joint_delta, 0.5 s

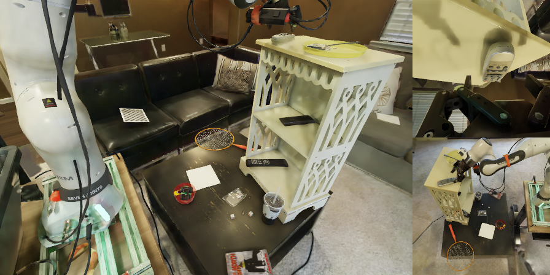R joints 9 14 -3 -98 23 156 -30, 787 100 786, 68 24 -69, -34 94 -1, 84. Camera 82 -498 900, 42 70 -58, 85 -52 -1

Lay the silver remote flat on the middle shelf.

R503522502500504522506501
